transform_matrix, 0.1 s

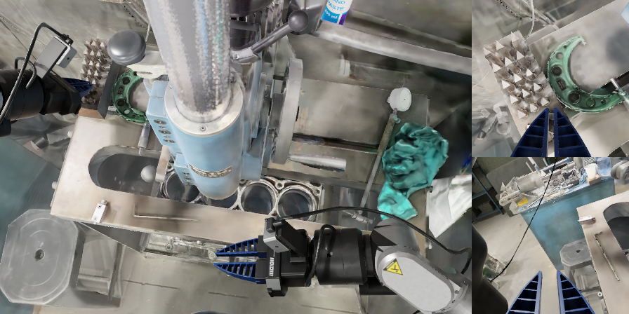R 207 19 153, -15 94 -30, 93 4 -36, 16. L 524 375 97, 56 -30 -78, -47 -88 0, 5. Camera 164 -10 878, 31 5 -95, 16 -99 0
right matrix: 0.328 0.932 -0.151 0.207 0.330 0.037 0.943 0.019 0.885 -0.360 -0.296 0.153; gripper: 0.016
left matrix: 0.683 -0.473 0.556 0.524 -0.366 -0.881 -0.299 0.375 0.632 0.001 -0.775 0.097; gripper: 0.005

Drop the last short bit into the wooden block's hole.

right matrix: 0.327 0.933 -0.152 0.207 0.331 0.037 0.943 0.019 0.885 -0.359 -0.296 0.153
left matrix: 0.682 -0.476 0.555 0.525 -0.368 -0.880 -0.301 0.374 0.632 0.001 -0.775 0.093; gripper: 0.000
